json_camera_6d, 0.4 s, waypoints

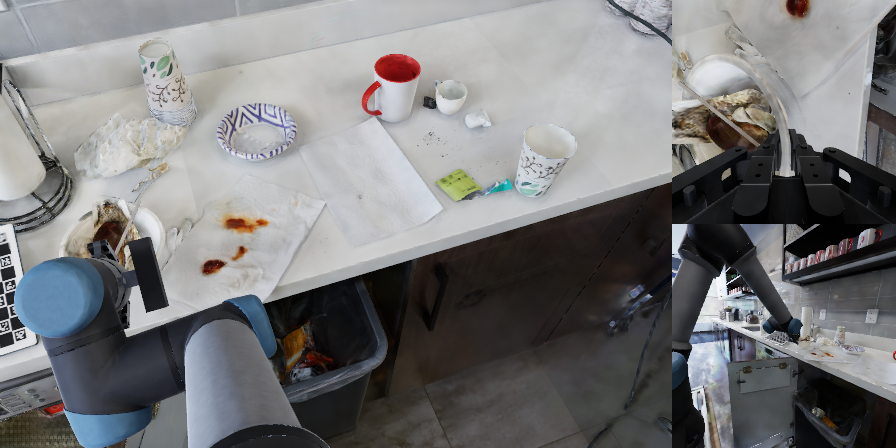R -322 89 811, -18 6 98, 26 97 -1, 7. Camera 759, 0 -61 -80
{"arm": {"position": [-0.322, 0.089, 0.811], "rotation": [0.948, -0.253, 0.192, 0.261, 0.965, -0.015], "gripper": 0.007}}

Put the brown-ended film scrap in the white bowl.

{"arm": {"position": [-0.322, 0.092, 0.806], "rotation": [0.949, -0.250, 0.192, 0.256, 0.967, -0.008], "gripper": 0.000}}
